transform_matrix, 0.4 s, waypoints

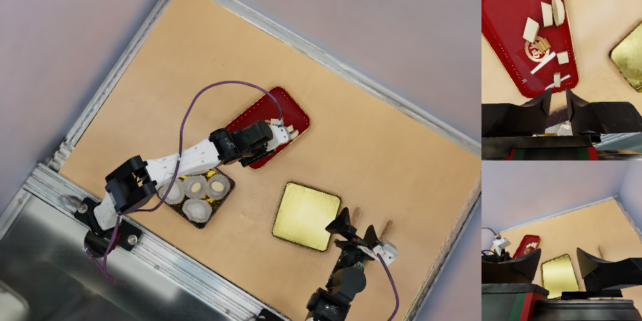R 361 -277 235, 98 6 -20, -2 -94 -34, 81. L 397 58 68, 37 -25 -90, -55 -84 1, 33. Camera 183 -42 1485, 12 8 -99, 52 -85 0
right matrix: 0.207 -0.015 0.978 0.361 -0.333 -0.941 0.056 -0.277 0.920 -0.338 -0.200 0.235; gripper: 0.081
left matrix: 0.753 -0.547 0.366 0.397 -0.486 -0.837 -0.252 0.058 0.444 0.012 -0.896 0.068; gripper: 0.033

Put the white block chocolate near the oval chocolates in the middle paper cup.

right matrix: 0.206 -0.015 0.979 0.361 -0.333 -0.941 0.056 -0.277 0.920 -0.338 -0.198 0.235
left matrix: 0.751 -0.538 0.382 0.402 -0.478 -0.843 -0.246 0.058 0.455 0.002 -0.891 0.066
